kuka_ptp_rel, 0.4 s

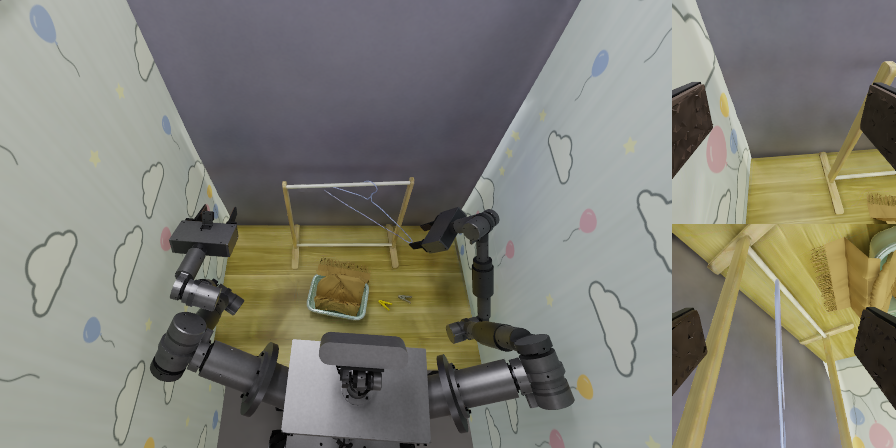R joints -63 111 -88 126 27 -118 -21, 483 -213 296, 24 47 -85, -87 49 2, 78. L joints 40 99 -82 -153 18 133 -18, 398 406 523, 93 -1 -38, -1 -100 -1, 78. Camera -153 48 1424, 51 2 -86, 6 -100 1

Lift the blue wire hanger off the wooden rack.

R: PTP_REL {A1 -2.77, A2 1.20, A3 -2.94, A4 -2.07, A5 -2.67, A6 5.41, A7 -1.95}
R: GRIP(30.9)
